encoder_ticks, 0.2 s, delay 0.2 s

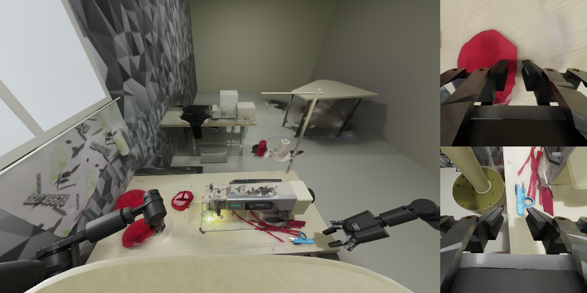R joints -89 26 83 -71 100 86 -107, 395 -500 96, 3 57 -82, 100 -5 0, 39. L joints -111 -80 150 -86 -12 98 -39, 471 344 23, 7 24 -97, -29 -92 -25, 24. Torso joints 271. Base. Camera 112 -1 844, 80 0 -61, 0 -100 0
1038,2348,2994,1238,3191,3023,836,39,786,1141,3757,1071,1910,3158,1601,24,271,0,0,2048

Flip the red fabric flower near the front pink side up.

1038,2348,2994,1238,3191,3023,836,38,801,1131,3732,1072,1928,3157,1621,0,271,0,0,2048
